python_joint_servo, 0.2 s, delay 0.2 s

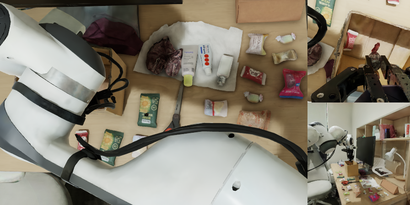R joints -4 63 63 -62 -55 103 46, 684 377 187, 6 3 -100, -7 100 3, 20. Camera 469 132 868, 19 12 -97, -14 -98 -15
arm.servo_j([-0.061, 1.101, 1.091, -1.074, -0.952, 1.795, 0.807])
arm.gripper.move(0.020)

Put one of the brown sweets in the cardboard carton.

arm.servo_j([-0.072, 1.097, 1.094, -1.089, -0.950, 1.798, 0.807])
arm.gripper.move(0.021)
